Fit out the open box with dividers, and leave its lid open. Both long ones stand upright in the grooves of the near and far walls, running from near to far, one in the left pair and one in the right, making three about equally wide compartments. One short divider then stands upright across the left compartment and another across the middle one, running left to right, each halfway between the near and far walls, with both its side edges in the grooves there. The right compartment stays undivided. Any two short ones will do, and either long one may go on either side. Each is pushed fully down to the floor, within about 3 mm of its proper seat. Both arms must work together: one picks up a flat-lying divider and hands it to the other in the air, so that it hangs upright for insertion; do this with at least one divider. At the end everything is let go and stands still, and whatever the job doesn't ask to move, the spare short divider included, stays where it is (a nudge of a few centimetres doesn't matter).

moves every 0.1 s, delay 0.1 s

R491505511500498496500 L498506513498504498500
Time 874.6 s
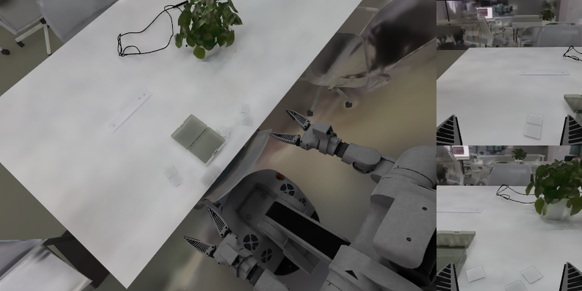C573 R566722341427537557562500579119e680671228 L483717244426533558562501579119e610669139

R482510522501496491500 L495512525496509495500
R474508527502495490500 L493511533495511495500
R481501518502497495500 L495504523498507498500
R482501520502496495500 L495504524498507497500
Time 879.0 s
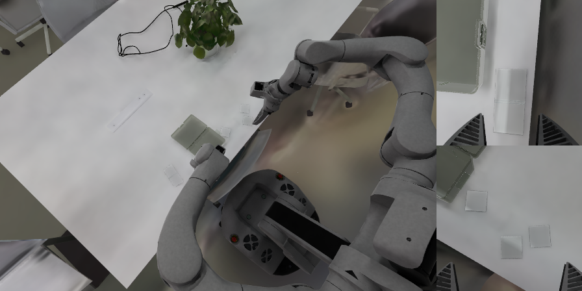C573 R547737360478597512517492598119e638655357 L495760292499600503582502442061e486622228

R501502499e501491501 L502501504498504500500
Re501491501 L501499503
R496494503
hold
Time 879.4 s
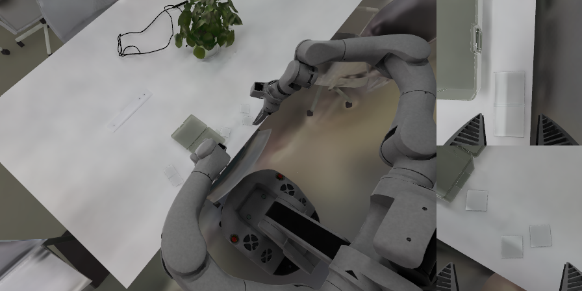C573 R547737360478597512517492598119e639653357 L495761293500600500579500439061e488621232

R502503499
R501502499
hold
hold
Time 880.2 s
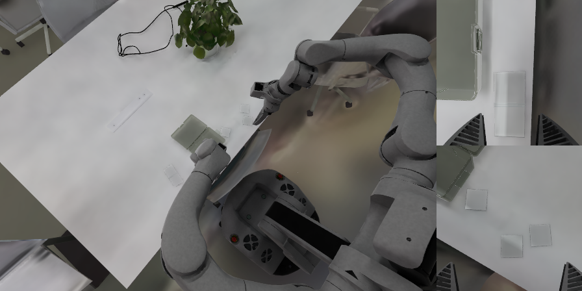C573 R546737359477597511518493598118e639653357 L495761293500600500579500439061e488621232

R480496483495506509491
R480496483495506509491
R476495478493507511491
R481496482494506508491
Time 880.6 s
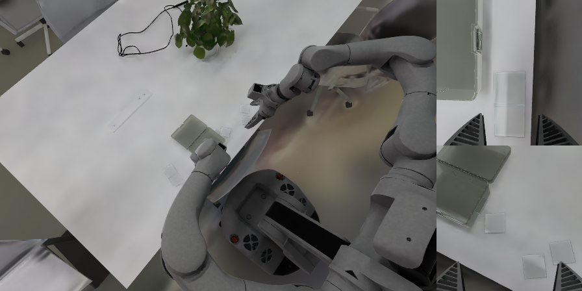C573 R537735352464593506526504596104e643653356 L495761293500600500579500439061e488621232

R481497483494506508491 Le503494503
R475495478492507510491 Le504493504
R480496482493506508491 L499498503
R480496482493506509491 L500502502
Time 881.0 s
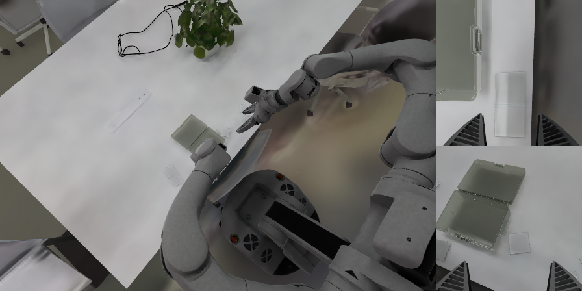C573 R528733344453588501533517593089e647654355 L495761293499600501579501438061e489620233

R476495477491506510491 L501505503
R482497483493505508491 L502505502
R482498483493505508491 L502503501
R477497479491506509491 L502502500
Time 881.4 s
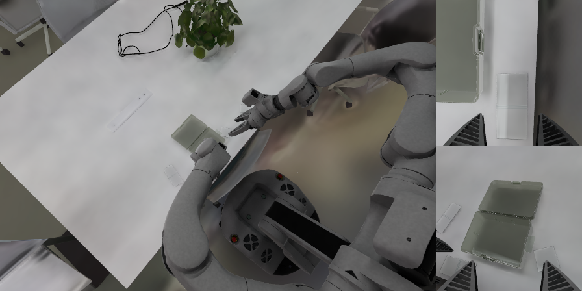C573 R519731336442581496537531588073e650656353 L495762294499600500579501439061e489621234

R482499482492505507491 L501502500
R481499481492504507491 L501511500500500499495
R480498480491504508491 L500519499500500499495
R481498480492504507491 L501521499500500500495
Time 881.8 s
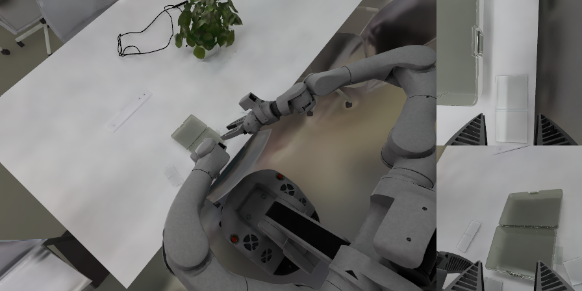C573 R510729329432573492538545581058e651658352 L495764294500600501579500439057e489622234

R490500488495502503491e499512498 L501513499
R491500489496501503491e499512498 L501509499
R496508486494502502491 L499508499
R496504491496501501491 L499506499
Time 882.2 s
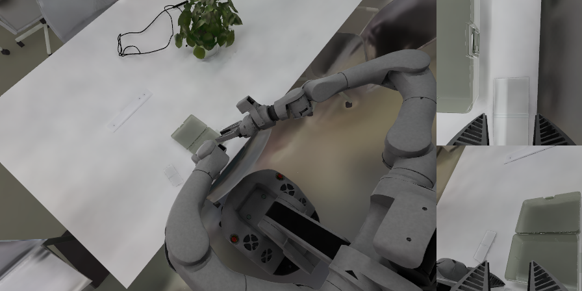C573 R504727325427567489538553576043e650662352 L495768294500600501579500439054e489625235

R499502496499500500491 L500503499
R501502498499500500493 L500502499
R501502499 L500502499
R501502500
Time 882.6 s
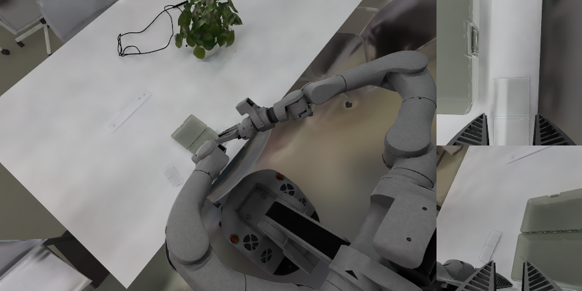C573 R503727323426566488537555574030e650663352 L495769294500600501579500439054e489626236

R501502500
R501502500
hold
hold
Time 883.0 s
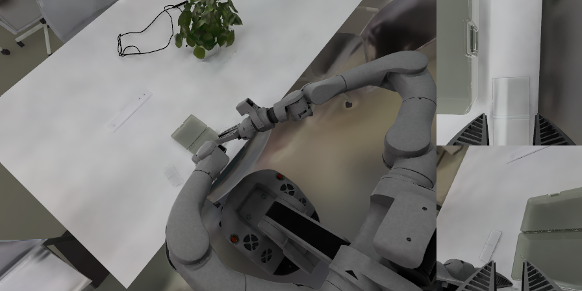C573 R504728323426566488537555574030e651663351 L495770294500600501579501439054e489626236

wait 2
R511489500499500501500 L500503499
R521478500498501502500 L500506499
R517481502 L500508499
R515485502 L500505500
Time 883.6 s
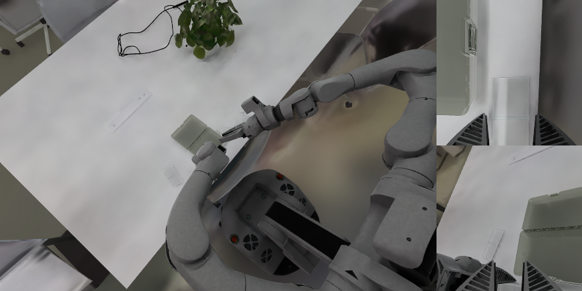C573 R508722324425565488537557573030e655660350 L495771294500600501579500439054e489627236

R517496495497500499500 L499503500
R527503491495501498500e523513482 L498501501
R531504490495501497500e526516478
R532503489495501497500e525518477
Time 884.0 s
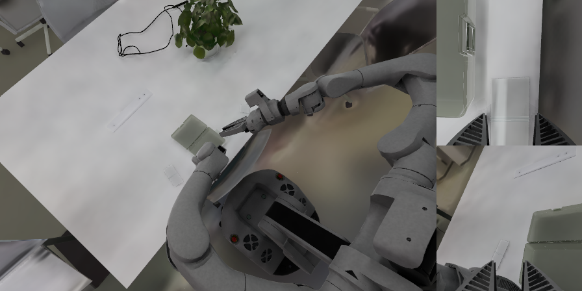C573 R508714326422562489535557574030e659662347 L495772294500600501579500439054e489628236

R531503489494501497500e522527475
R529504491494501497500e518533476
R525508493494501497500e513533478
R516509492495501498500
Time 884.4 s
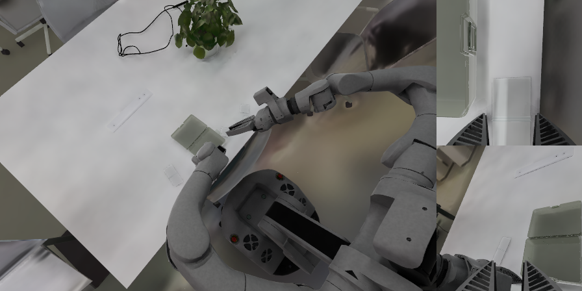C573 R516711325422562488536559572030e664669341 L495772294500600501579501439054e489628236

R506499496
R504496497e497521491
R505495497e495523491
R502491496
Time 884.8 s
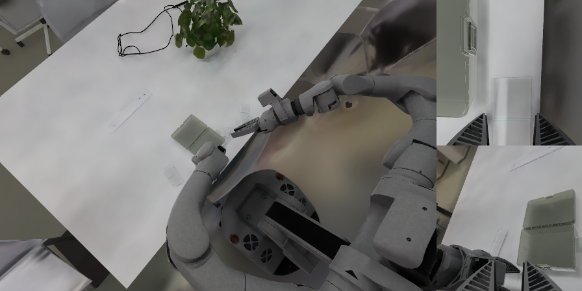C573 R520713324423563487538560570030e666677337 L495772294500600501579501439054e489628236

R501492498
R501496498
R501498498e498507497
R501498498e498507497
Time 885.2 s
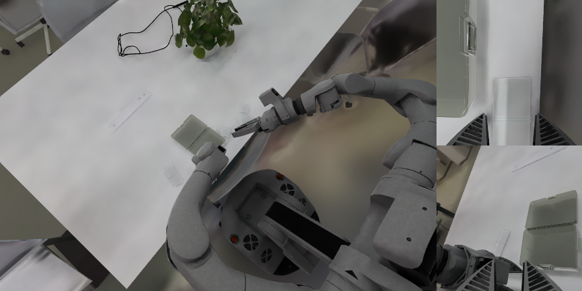C573 R520711324423562487537561570030e665680336 L495772294500600501579501439054e489628236

R499497498
R500498498
R500499498
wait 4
L500503499
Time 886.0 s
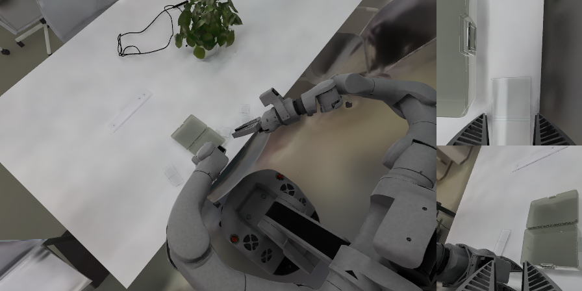C573 R520711323423562486537561570030e665681335 L495772294500600501579501439054e489628236

L500505499
L499504499
L499503500
L498504500
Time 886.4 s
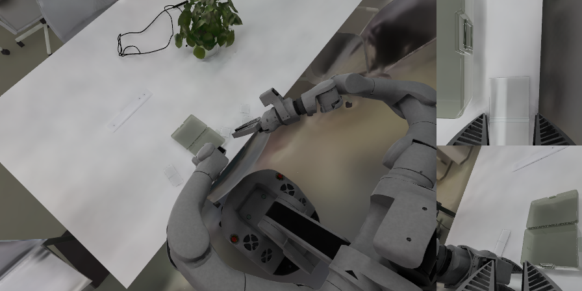C573 R520711323423562486537561570030e665682335 L495774293500600500579500439054e489629236

L498504500
L499503501
L499503501
L498503501
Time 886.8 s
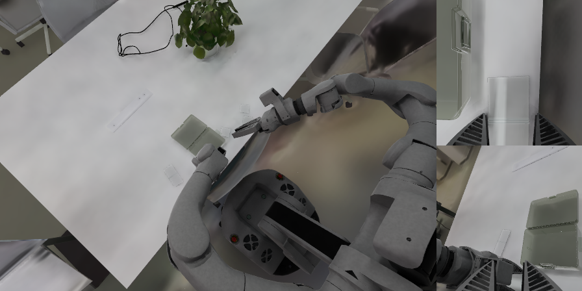C573 R520711323423562487537561570030e665682335 L495775293500600500579500439054e489629236

L498502501
L498501501
L499501501
L499501501
L499501501
L499501501
L499501501
L499501501
L498501501
L498501501
L499501501
L499501501
L499501501
hold
L498500501
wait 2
L499500501500500500495
L499500501500500500495
L499500501500500500491
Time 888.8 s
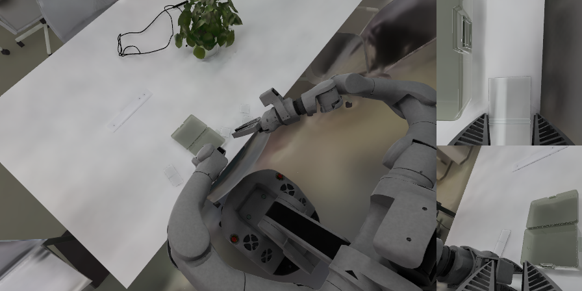C573 R520711323423562486537561570030e665682335 L495775293500600500579500439050e489630237

L500500500500500500491
L501500499500500500491
L501500499500500500495
L501500499500500500495
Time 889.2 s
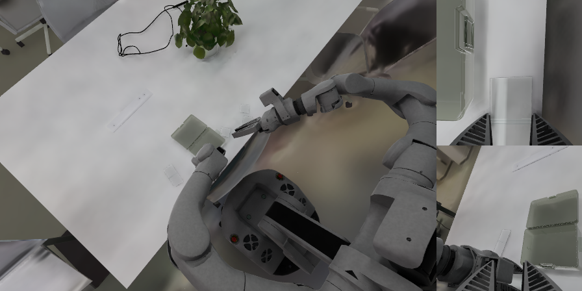C573 R520711323423562486537561570030e665682335 L495775294500600501579500439046e489630237

L501500499500500500495
L501500499500500500506
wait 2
L501485500
L500470500
L497460501
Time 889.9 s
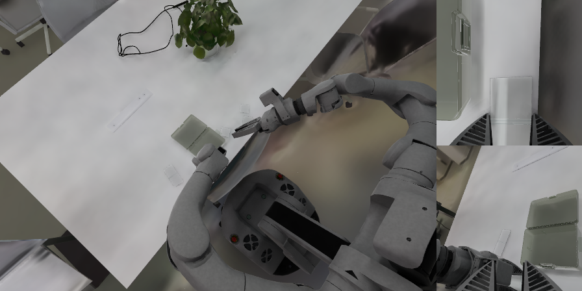C573 R520711323423562486537561570030e665682335 L496773293500600500579500438046e489628236

L496473501
Re497507497 L495477503502503499500
Re497508497 L496474504504507498500
L493477510507513498500
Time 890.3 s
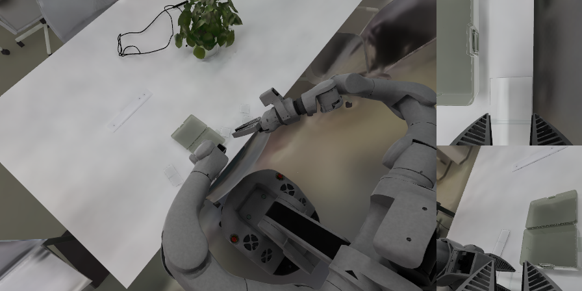C573 R520711324423562487537561570030e664683335 L495762293502600502577500436046e488620232

L493485511509516497500
L495489511510517497500
L495489512510517498500
L495488512510517498500
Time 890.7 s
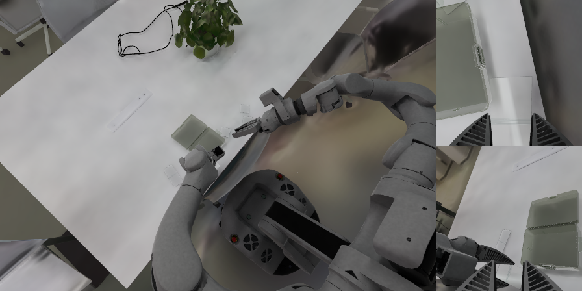C573 R520711323423562486537561570030e664683335 L492757297506599513560506420046e486616224

L494489511510517498500e491504474
L494489510510516499500e491506474
L496492509510516498500
L496492509511516499500
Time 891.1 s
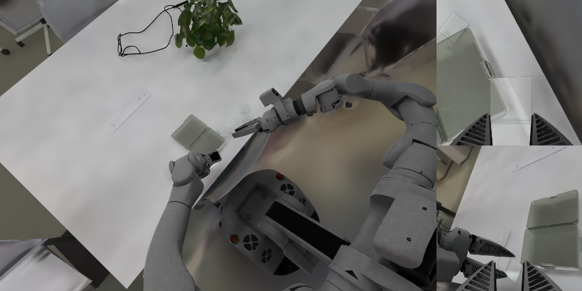C573 R520711323423562486537561570030e664683334 L490753302512596524539518410046e483616215

L494493509511516500500
L493492510512515501500
L493492510512515501500
L494492510512515502500
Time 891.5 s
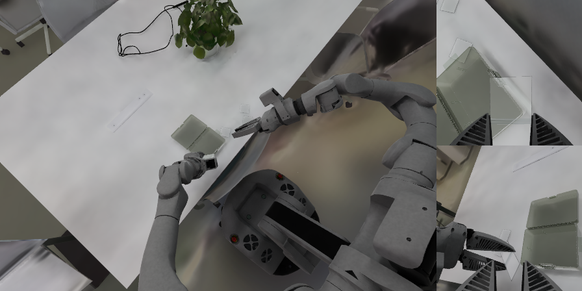C573 R520711323423562486537561570030e664683334 L488751305518592535516532407046e481619209

L494492510512515502500
L494492509512514502500
L493492510513514503500
L494491511513514504500e497513493
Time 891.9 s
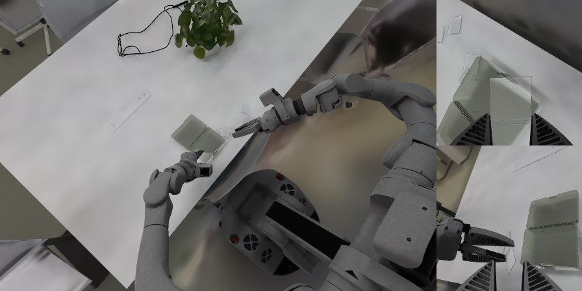C573 R520711323423562486537561570030e664683334 L485748309523586545494548412046e480622206

L494491511513514504500e497514495
L495494509513514504500
L495493508513513504500
L495492510513512504500
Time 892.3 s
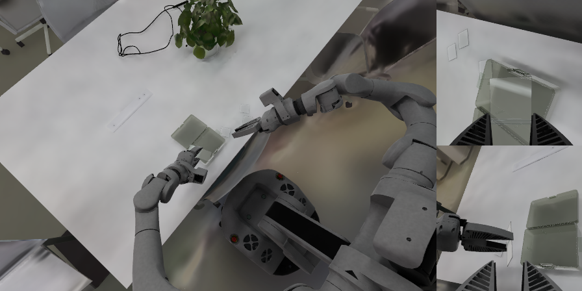C573 R520711323423562486537561570030e664684335 L483745313528578555473562426046e479626204

L494491510514512505500
R488509498 L495492509513511505500
R476518496 L496493508511509504500
R473511503 L496494507509507504500
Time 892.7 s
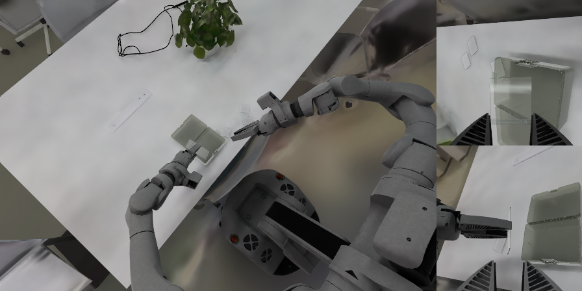C573 R518716321424563485537562569030e662684335 L480742317532570564456571444046e479629205

R472507505502501503500e478514504 L496494508509507504500
R469512503e473521500 L495492509511508505500
R472509502 L495493509510507505500
R471508503 L496495507506503502500
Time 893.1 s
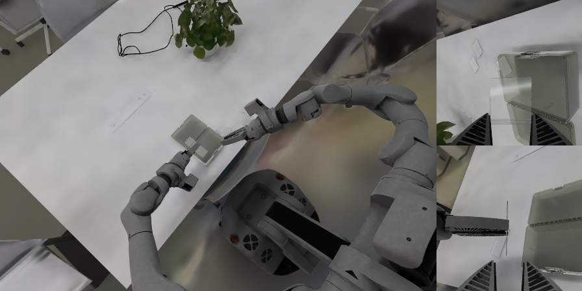C573 R508723319424563485537562570030e654690336 L479741319536564568446574459046e479631205

R469514501 L497496505
R472511501 L498497504
R473509501 L498497504
R476512500 L498497503
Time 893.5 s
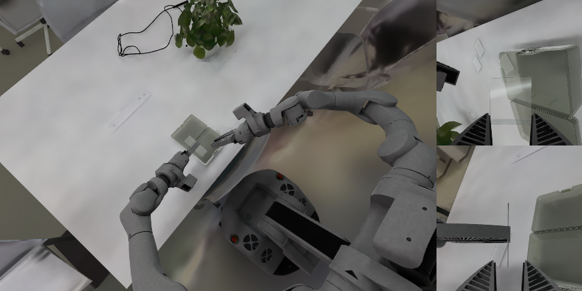C573 R498730318423562485537562570030e644696334 L479740320536562569445574462046e479632205

R479510500 L498498502e500503496
R483508500 L499498502
R485506500 L500504497
R488505500 L500502498
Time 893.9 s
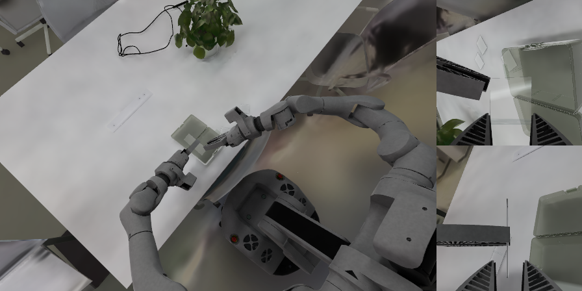C573 R491735317423562486537562570030e637700332 L478739321536561570444575463046e479633205

R490503500
R492503500
R493502501
R494502501
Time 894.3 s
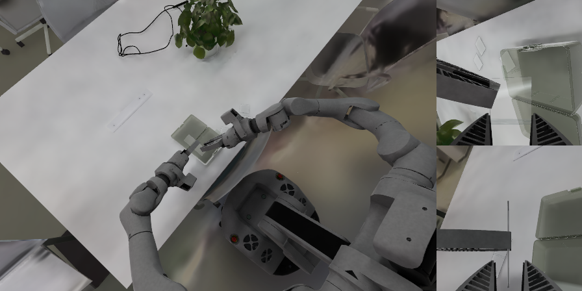C573 R488737317423562486537562569030e634702331 L478740321536562570444575463046e479633205

R494502501
R494502501
R495502501
R497501502
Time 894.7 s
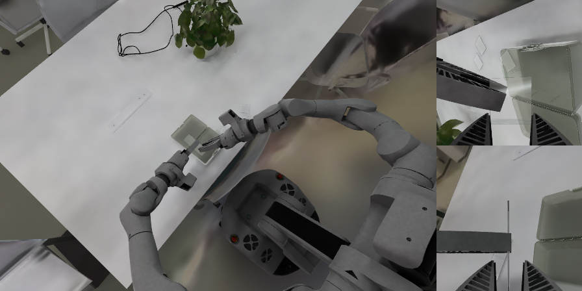C573 R486738316423562486537562569030e633702330 L478740321536562570445575463046e479633205

R498500502
R499499502
R499499502
R499499502
R499499502
hold
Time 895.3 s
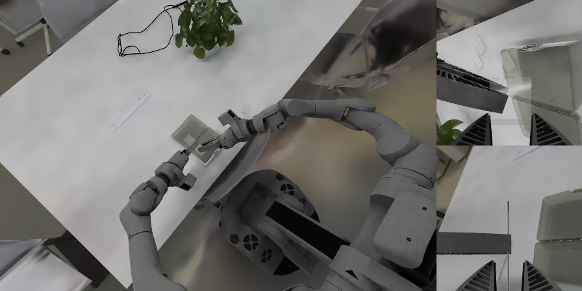C573 R485739317423562486537562570030e632702330 L478740321536562570444575463046e479633205

hold
hold
R499499500500500500495
R499499499500500499495
R500500499500500499491
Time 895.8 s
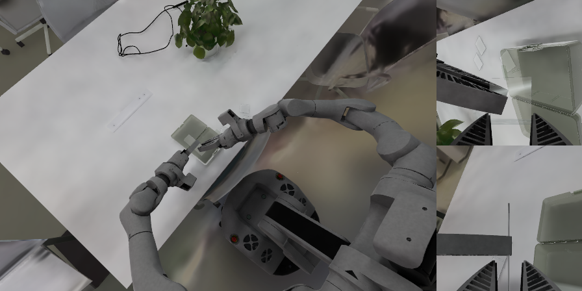C573 R485738317423562486537561570026e632702330 L478740321536562570444575463046e479633205

R500500498500500500491
R501500497499500500491
R501501498499500500494
hold
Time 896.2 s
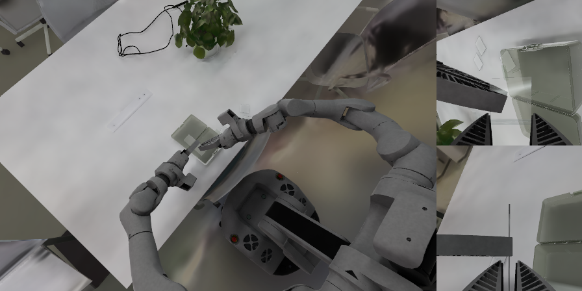C573 R485738317423562487537561570012e632702330 L478740321536562570444575463046e479633205

hold
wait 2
R500499500500500500495
R500499500500500500495
R500500501500500500496
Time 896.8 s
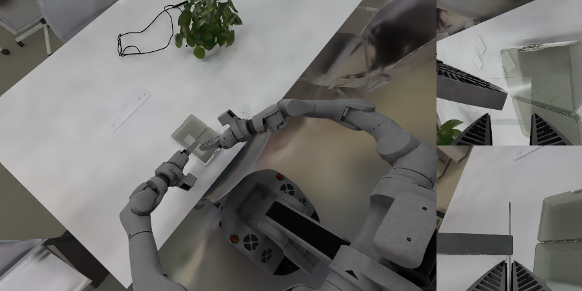C573 R485738316423562486537561570003e632703330 L478740321536562570444575463046e479633205

hold
hold
hold
R500500500500500500506 L500500500500500500516
L500500500500500500516
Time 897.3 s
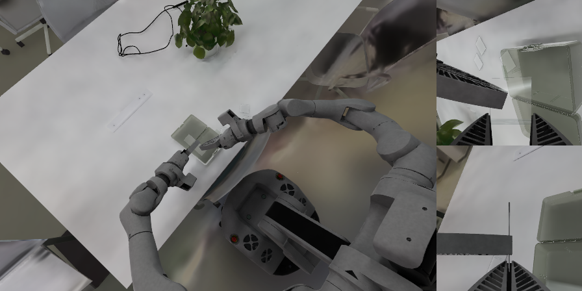C573 R485738317423562486537561570001e632702330 L478740321536562570444575463048e479633205

L500500500500500500510
hold
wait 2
L494491489
L489482478
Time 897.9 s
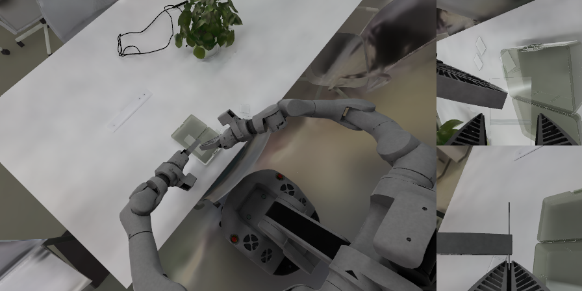C573 R485738317423562486537561570001e632702330 L478739320536562570444574463060e479633204

L487477478
R505503505505502494500 L484488480496499504500
R510506509509503487500 L482498480492500507500
R509502507510502485500 L481509484490500509500
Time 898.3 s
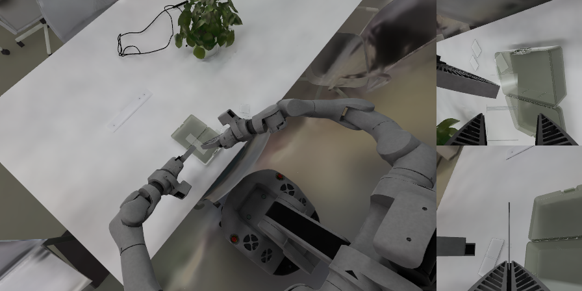C573 R487741319427568491543556571001e630701332 L473735311534566567442571460060e479628198

R508500510510502486500e475466536 L481518488488500511500
R508500511510502486500e478431561 L483522490486500511500
R505491533514505487500 L485520491486501511500
R502484538515505487500e458396554 L483521490486501511500e501499520
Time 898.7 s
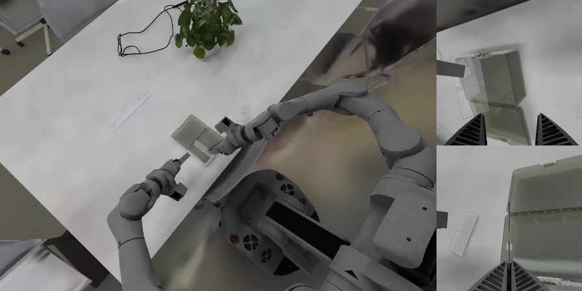C573 R494748316445584498553537576001e620688343 L465743304523582553433553448060e480625202

R503484538515505486500e447385540 L483521490486501510500e502501522
R503484541516505484500e439389524 L485525489486501509500
R503484541517505483500e435396507 L485525490486501510500
R497489537515504488500e447428496 L487523490487501509500
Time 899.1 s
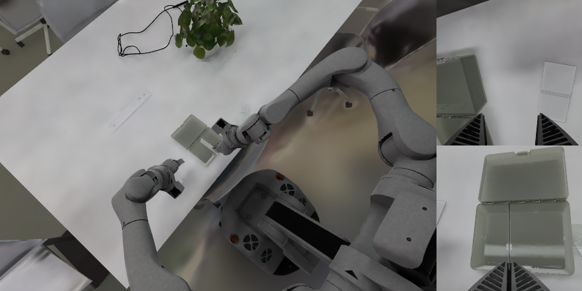C573 R501751321465593510562514577001e605659355 L457752299509593535426530440060e481625211

R486492523511501496500e466464491 L490519492488501508500
R495508506505500497500 L491515494490501506500
R499508502502500498500 L496508498495501503500
R501504501 L497508498496501502500
